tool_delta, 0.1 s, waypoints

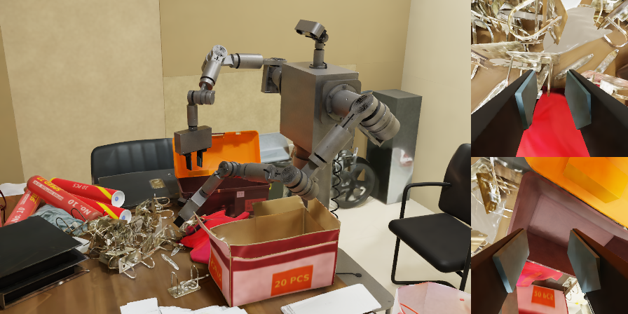R -167 727 1901, 1 100 -1, 77 0 64, 42. L -200 842 1636, -59 79 18, 30 0 96, 30. Camera 934, 0 34 94, 100 0 0

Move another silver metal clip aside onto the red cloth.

R502502500500499500498 L478497546500500500500
